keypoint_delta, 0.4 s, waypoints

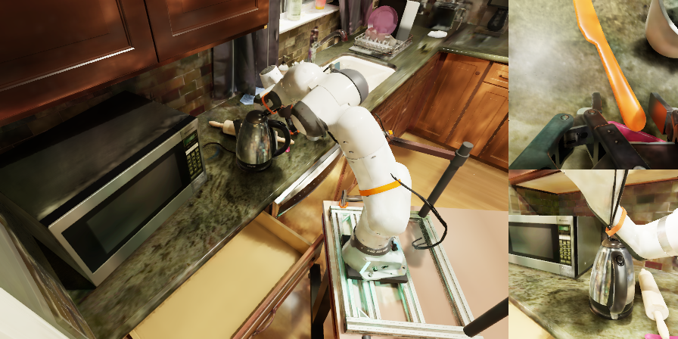R 194 829 1148, 42 91 6, 13 0 -99, 50. Camera 843, 0 69 72, 100 0 0

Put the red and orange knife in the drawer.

R502501498496503503498502494
